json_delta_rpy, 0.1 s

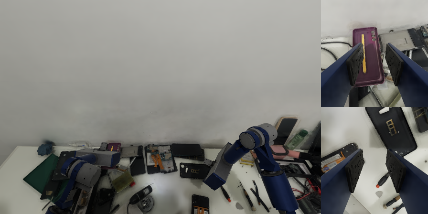R 407 -204 99, 9 15 -98, 80 -60 -1, 34. L 534 240 89, 64 -8 -76, -12 -99 1, 33. Base. Camera 116 1 748, 75 0 -66, 0 -100 0

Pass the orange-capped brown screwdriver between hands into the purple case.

{"right": {"position": {"x": -6.5, "y": -17.8, "z": -11.9}, "rotation": {"roll": 0.7, "pitch": -0.8, "yaw": -8.5}, "grip": 0.39}}
